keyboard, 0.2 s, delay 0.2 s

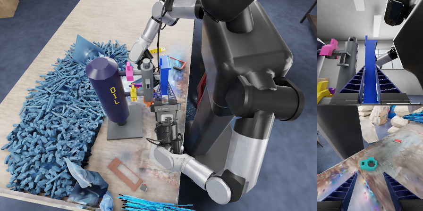R 42 850 593, 58 49 -65, -75 2 -66, 72. L 24 544 441, -6 -70 71, 100 -1 7, 28. Camera 887, 0 85 53, 100 0 0

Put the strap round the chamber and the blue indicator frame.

R> d3 f3 s2 q1 j1 x1 L> x28
